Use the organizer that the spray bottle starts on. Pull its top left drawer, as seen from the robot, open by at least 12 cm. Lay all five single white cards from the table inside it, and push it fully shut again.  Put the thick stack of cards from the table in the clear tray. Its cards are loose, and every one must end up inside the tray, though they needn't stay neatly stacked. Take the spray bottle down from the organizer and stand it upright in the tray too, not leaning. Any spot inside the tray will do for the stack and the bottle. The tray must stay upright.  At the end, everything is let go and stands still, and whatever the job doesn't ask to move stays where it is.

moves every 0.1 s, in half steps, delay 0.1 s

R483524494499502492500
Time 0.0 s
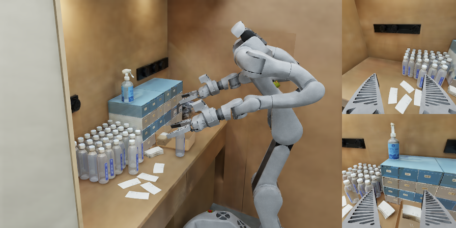C520 R515662762410540517519499598119e669611718 L496663633408537515519507598119e656606609

R468548490496506486500
R454552487496506484493
R452552489496506484493
R450550489496506484500
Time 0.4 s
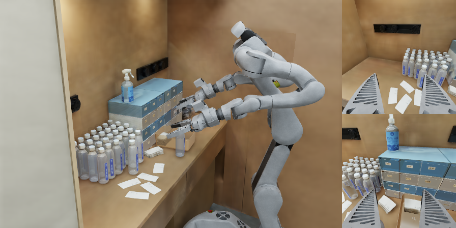C520 R510672760415550519522500597113e662621719 L496663633408537515519507598119e656606609

R463534493499504490500
R463534493499506490500
R460550492496508486500
R454556491496508484500
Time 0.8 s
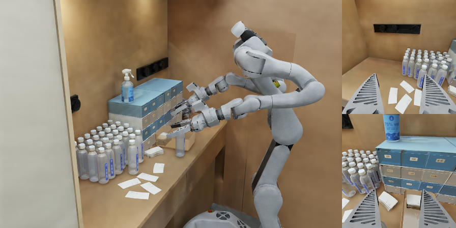C520 R503682758421558521526500597112e650635718 L496663633408537515519507598119e656606609

R465536495497506490500
R463534493496506488493
R460550492496506484493e412544493
R452554487496506484500e402542490
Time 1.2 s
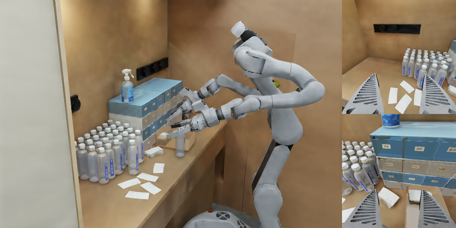C520 R496691756429566523530500595106e635644716 L496663633408537515519507598119e656606609

R462534489497504490500
R461536485494504489500
R460550486496506484500
R454556487495508482500
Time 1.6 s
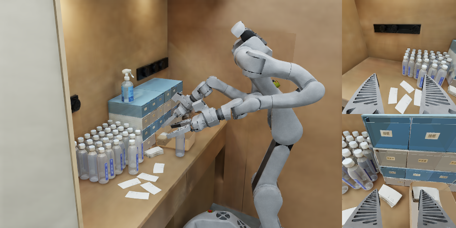C520 R489701754436573523533499594104e620649714 L496663633408537515519507598119e656606609

R464534489497506490500
R464534491497506490489
R463550493496508484489e421502495
R456554488493508483495e409500497
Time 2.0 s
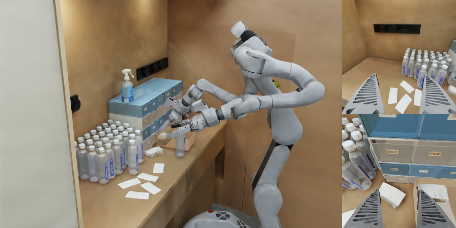C520 R482711752445580524538498593095e606650710 L496663633408537515519507598119e656606609

R462534491496504488500
R468526487497504492500
R474530488497504492500
R475526492497504492500
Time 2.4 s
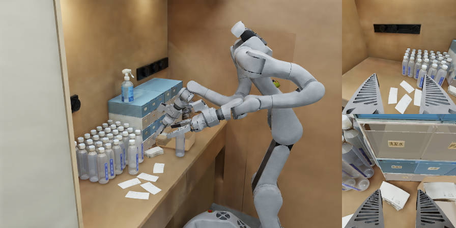C520 R477719750453585524541497591092e592650709 L496663633408537515519507598119e656606609

R475518498499504494500
R479514497499502494500e468502515
R484512498e477506520
R487508510502502498500
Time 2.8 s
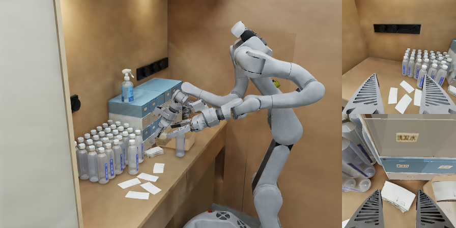C520 R473724748457588523542497591092e585649709 L496663633408537515519507598119e656606609

R490508503
R490506499498502498500
R490506497e484506518
R489506496498502498500e485508522
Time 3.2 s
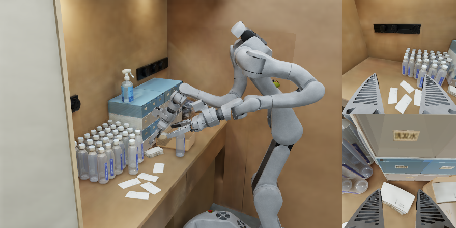C520 R472726748459588523543497590092e583649711 L496663633408537515519507598119e656606609

R493506509
R493500505
R494498503
R496498503
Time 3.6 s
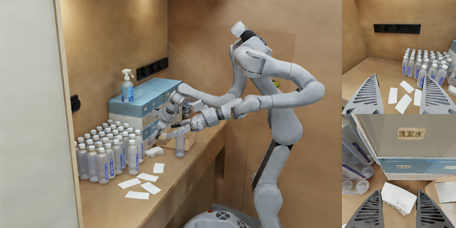C520 R471727748460589523543497590092e582650713 L496663633408537515519507598119e656606609

R496498503
R496498503
hold
hold
hold
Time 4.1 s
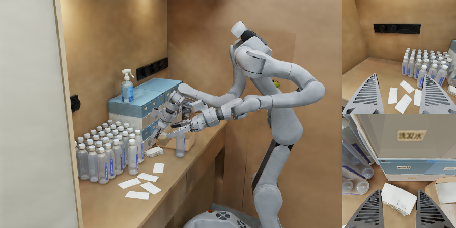C520 R470727748460589523543497590092e582650713 L496663633408537515519507598119e655607608

hold
L497502507497504494500
L494504515494508489500
L486500528491516481492
L483500535488520475492
L479494539488520475491
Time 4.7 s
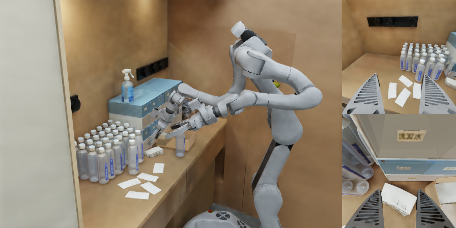C520 R470727748460589523543497590092e582650713 L495666636414548519526509596112e650613604

L476492540487520478500
L477498540480524473493e257584345
L478498542475530467495e195528320
L479498539468538462492e158428291
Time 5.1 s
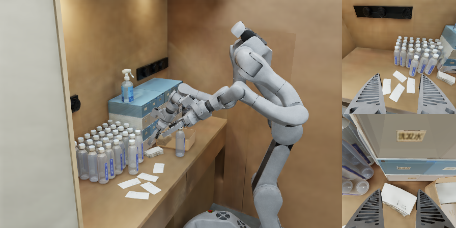C520 R470727748460589523543497590092e582650713 L492667644422558526533503594101e627625585

L478494531459544457495e131328287
L477492520455546452493e119256315
L473492506450542449500e123200367
L466490489446538447493e144146431
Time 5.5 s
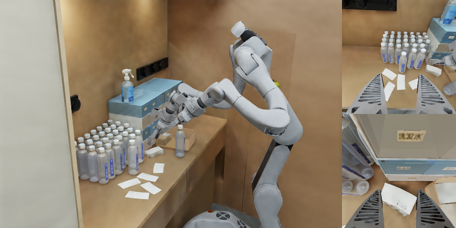C520 R470727748460589523543497590092e582650713 L492669656434565537549501587092e602619568

L458488476444532448495e178178484
L449486469444528450487e189272529
L427474446443520454490e217290557
L411466428441518456500e234288575
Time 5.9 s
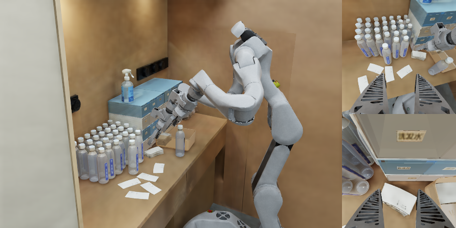C520 R470727748460589523543497590092e582650713 L496673669457579543568497573078e565600561

L406462423440518452500e241274594
L406480423446522463500e282296586
L407500429452528475500e319320579
L412516436459532484500e354346568
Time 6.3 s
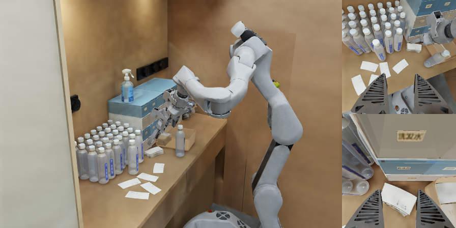C520 R470727748460589523543497590092e582650713 L494677674472587540576494565075e544594567

L420534451469536492500e389384557
L424548465478538499500e420424546
L437550487488536504500e448464534
L462550516499530506500e471502522
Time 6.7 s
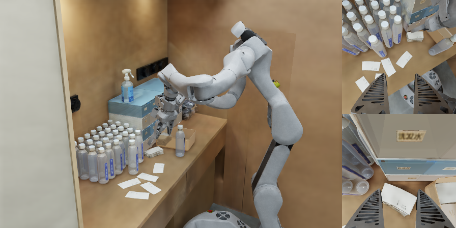C520 R470727748460589523543497590092e582650713 L486687670484593533587497549075e528583574

L491556536505526503500
L504562538508526501500
L507566537508526499500
L507566537506524499500
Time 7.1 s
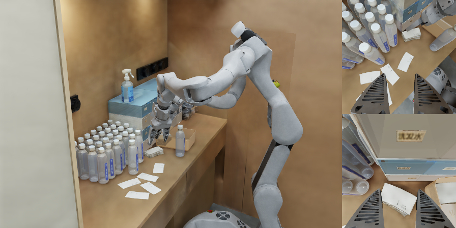C520 R470727748460589523543497590092e582650713 L482698675487592538595500531075e524586578

L505562538506524499500
L504562538508524501500
L500564538508526501500
L502562538506524501500
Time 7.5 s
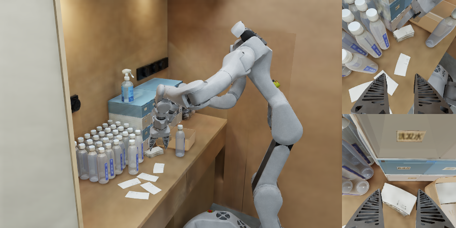C520 R470727748460589523543497590092e582650713 L482711682494590543599500514075e521592583

L500562538506524501500
L500564538508526501500
L501560536508524501500
L501536524504514501500
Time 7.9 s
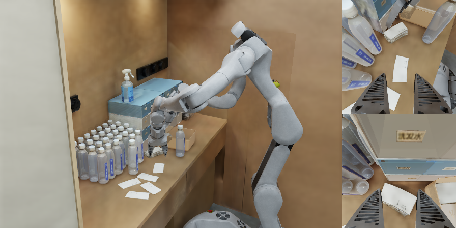C520 R470727748460589523543497590092e582650713 L481724688500588548600501497075e517598589

L505532518502508500500
L502534514
L504536514e500530516
L506528513502504500500e502528514
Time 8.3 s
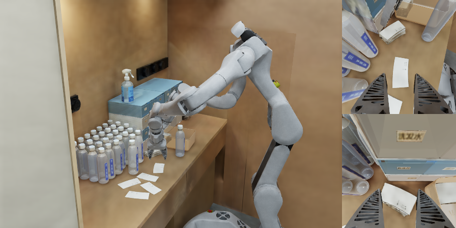C520 R470727748460589523543497590092e582650713 L481730691502587549600502492075e516602593

L511528508
L507522507
L503516506
L503514506
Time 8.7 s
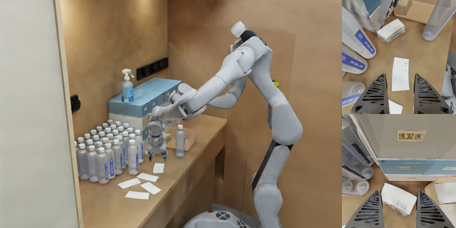C520 R470727748460589523543497590092e582650713 L481734693503587549600502491075e516606596

L503514504
L503512504
L503512504500502500500
L503510504
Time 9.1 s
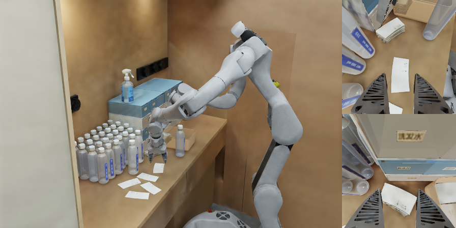C520 R470727748460589523543497590092e582650713 L481737694503587549600502490075e515607597

L502508502
L504504501
L504502499
L504502499
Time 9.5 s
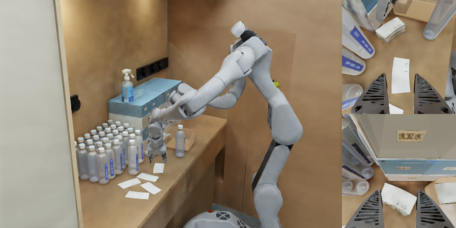C520 R470727748460589523543497590092e582650713 L481738694504587549599502490075e515607598

L504502499
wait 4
L501512508
L502522514
L503528518500502500489
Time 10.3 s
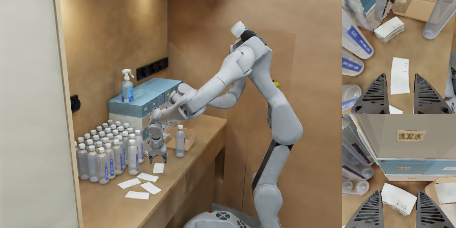C520 R470727748460589523543497590092e582650713 L482739695504587549599501489075e515608599

L501528518500502502489
L501528520500502500494
L503528518
L501520506
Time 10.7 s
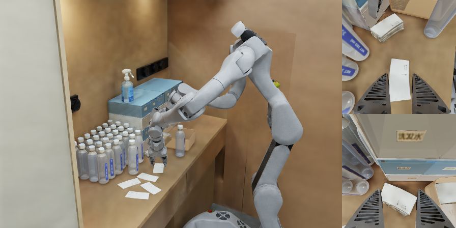C520 R470727748460589523543497590092e582650713 L482744698505587549599501488063e515612603

L501514490
L495510482
L495510480
L496506486500500500495
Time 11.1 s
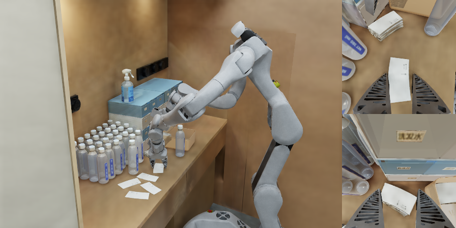C520 R470727748460589523543497590092e582650713 L483747698505587550599501488063e515613604

L499504490500500500495
L499504490
L499504490
L499504490498498500495
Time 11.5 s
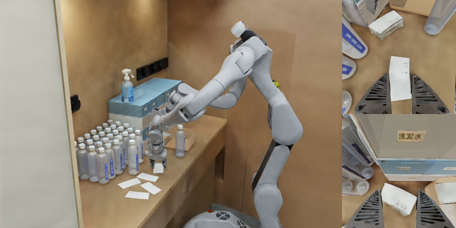C520 R470727748460589523543497590092e582650713 L482747697505586550599502487058e515613603

L499504490498498500495
L499504490498498500491
L499504490498498500494
L499504492
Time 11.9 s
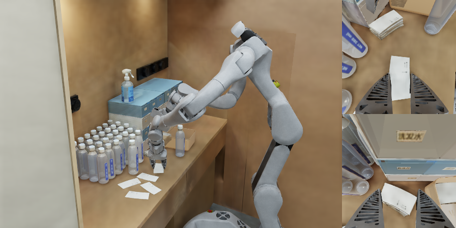C520 R470727748460589523543497590092e582650713 L482747696505586550599502487052e515613603

L499504492
L499494492
L499486492498500500506
L495464497
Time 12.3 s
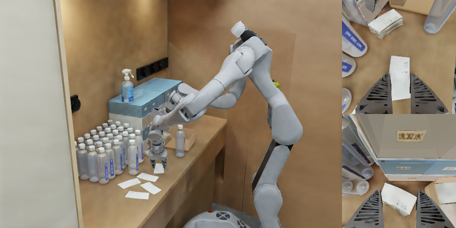C520 R470727748460589523543497590092e582650713 L483747695505587549599502488052e515612602

L494444501
L492460501e505488479
L492482499e504500489
L504502497
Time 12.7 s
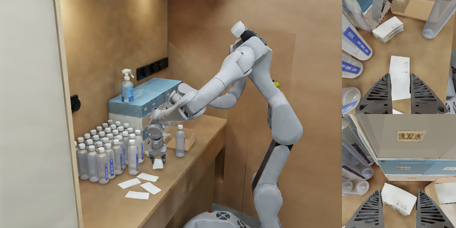C520 R470727748460589523543497590092e582650713 L482739696504587549599502487052e515609599

hold
hold
hold
R499506506500508498493 L506498487
R497514510500516498493 L511496476
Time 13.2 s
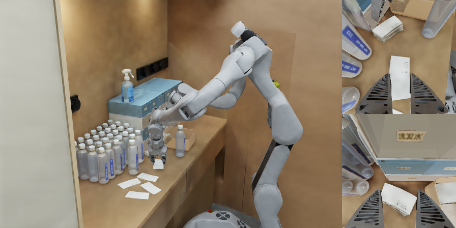C520 R470727749460589523544496590090e581649712 L482739695505587549599502487052e516609598

R494518513500526500484 L516496459
R492524515500534500488 L519494451
R492526513498536500482e475482483 L520494446
R490524512498536500489e475488494 L520494445
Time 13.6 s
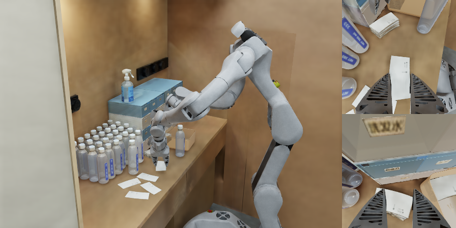C520 R470731753466589531561495579068e578646708 L487739687505587549599501487052e519607592

R492526517500530500486 L519494449
R491524509500522500492 L514496456
R492522501498516500500 L509496466
R494512499498508502500 L505498481
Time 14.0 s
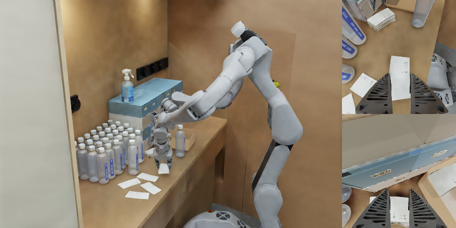C520 R469737757473589537575495566049e573644708 L490738678505587549599501487052e523605585

R495512495 L501498494
R499516492
R501520496 L496498503
R502518498 L496498503
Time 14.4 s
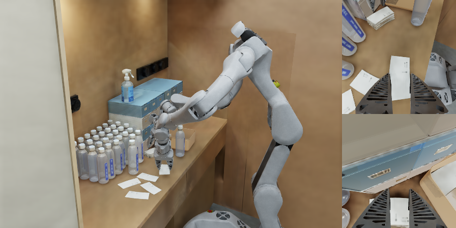C520 R468739756473589537576496564049e572644709 L491738676505587549599501488052e524604583

R502514498 L496498503
R500512500e502510516
R500510500e503512518
R503512506
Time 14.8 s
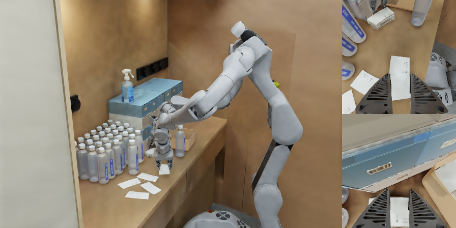C520 R468742756473589537576497565049e573645710 L491738676505587549599502488052e524604583

R502510502
R501506496
R499502494
R497502494
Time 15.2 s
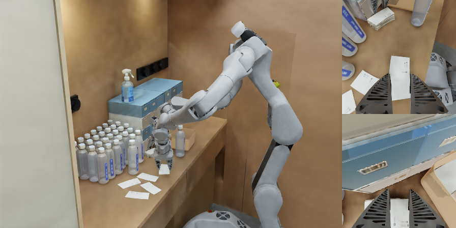C520 R469743757473589537576496564049e573646711 L491738676505587549599502488052e524604583

R499502496
R497500496
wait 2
R500500498
R500502498
hold
R502504500
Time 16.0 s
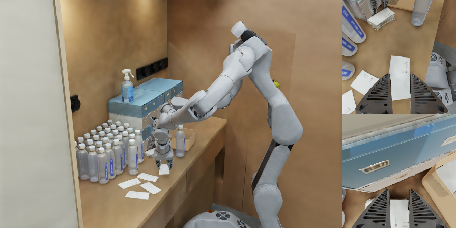C520 R468744756473589537576496565049e573646711 L491738676505587549599502488052e524604583

R502504500
R502504500
R502506500
R502506500
hold
R500502500e500506512
R500502500e500506512
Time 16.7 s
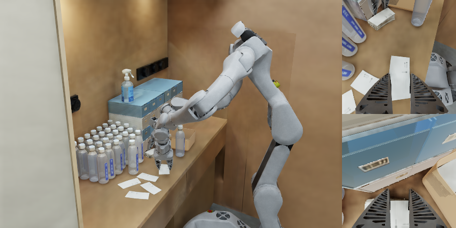C520 R468744756473589537576497565049e573646712 L491738676505587549599502488052e524604583

R503504510
R502504502
hold
R500500500
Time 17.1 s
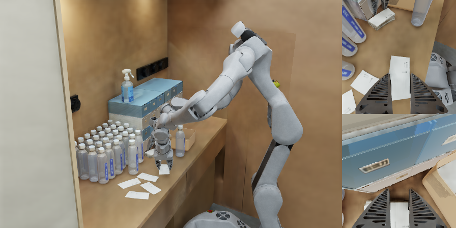C520 R468744756473589537576496565049e573647713 L491738676505587549599502488052e524604583

R500500500
hold
R498498498
hold
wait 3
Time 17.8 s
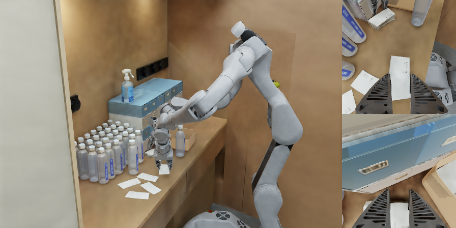C520 R468744757473589537576496564049e573647713 L491738676505587549599502488052e524604583

hold
hold
hold
R501500494
R503502490
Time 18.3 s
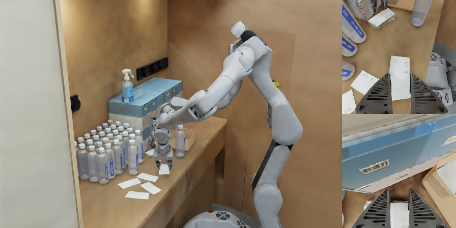C520 R468744756473589537576496565049e573647713 L491738676505587549599502488052e524604583

R508504483
R511506478
R516506473
R516504471
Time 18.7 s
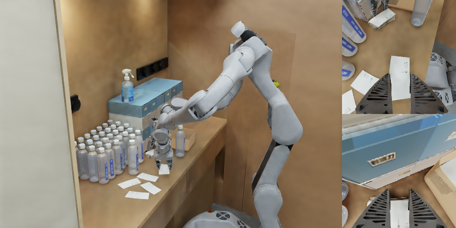C520 R469744752473589537576496565049e575647711 L491738676505587549599502488052e524604583

R519504467
R521504465500498500500
R523504464500494500500e534508495
R525504466500492500500e536510499
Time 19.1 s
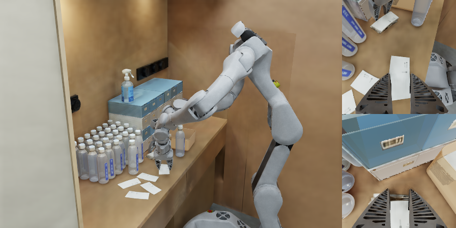C520 R471744746472589536575497566049e578646709 L491738676505587549599502488052e524604583

R527506474500492500500
R528506472500490500500
R530506467500488498500
R530506469500488498500
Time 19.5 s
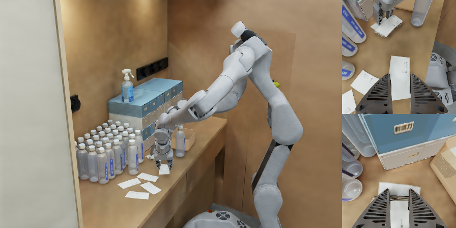C520 R475744739469589534570497571049e584648708 L491738676505587549599502488052e524604583

R530506469500484500500
R530506471502482500500
R535506475502482498500
R533506477502482498500
